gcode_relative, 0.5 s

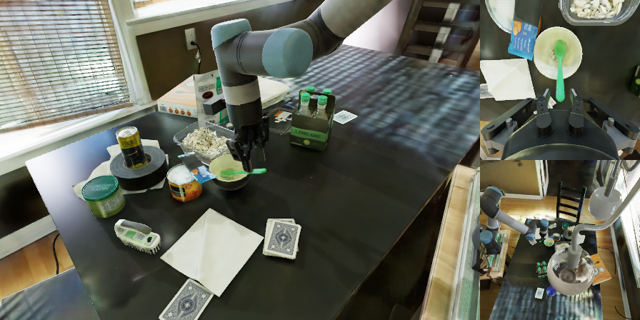R 509 55 115, -17 0 -98, 0 -100 0, 44. Camera 198 498 525, 50 -62 -60, -80 -60 -4

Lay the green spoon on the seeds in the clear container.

G91 G1 X-0.1 Y-0.4 Z-21.4 A0.0 B0.0 C0.2 S38.6
